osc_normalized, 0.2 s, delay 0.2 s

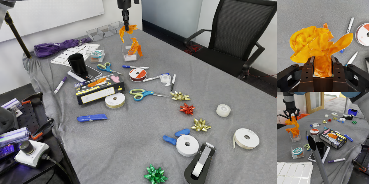R 774 140 222, 0 0 -100, -50 -86 0, 28. Camera 269 -722 614, 40 62 -68, 81 -58 -5

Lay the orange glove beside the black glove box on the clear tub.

[0.000, 0.000, 0.000, 0.000, 0.000, 0.000, 0.58]
